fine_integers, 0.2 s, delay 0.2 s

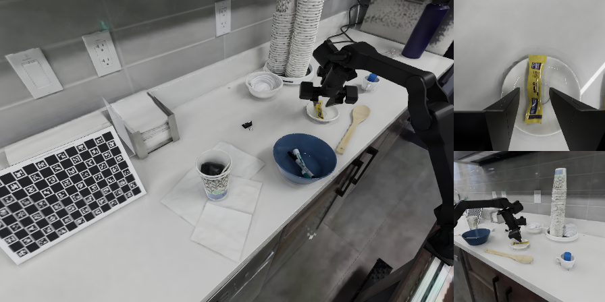R 511 -149 43, 26 -27 -93, -75 -66 -2, 39. Camera 177 588 563, 52 -45 -73, -65 -76 0
51085,-14880,4300,26865,-12181,5335,3926

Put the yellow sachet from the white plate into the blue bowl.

51343,-15212,2354,26865,-12264,5111,0
